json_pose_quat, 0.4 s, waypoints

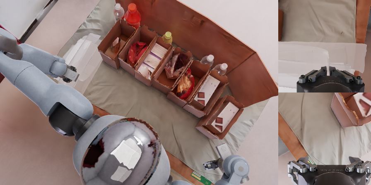R 231 -360 176, 1 0 -100, 87 -50 0, 103. L 116 507 82, 10 1 -100, -97 -20 -10, 8. Camera 71 -4 1472, 15 12 -98, 63 -78 0
{"right": {"position": [0.231, -0.360, 0.176], "rotation": [0.001, 0.866, 0.501, 0.003], "gripper": 0.103}, "left": {"position": [0.116, 0.507, 0.082], "rotation": [0.036, -0.775, 0.630, -0.033], "gripper": 0.008}}

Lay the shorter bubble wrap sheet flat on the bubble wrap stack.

{"right": {"rotation": [0.001, 0.865, 0.501, 0.003]}, "left": {"position": [0.064, 0.501, 0.033], "rotation": [0.001, -0.776, 0.630, -0.002], "gripper": 0.000}}
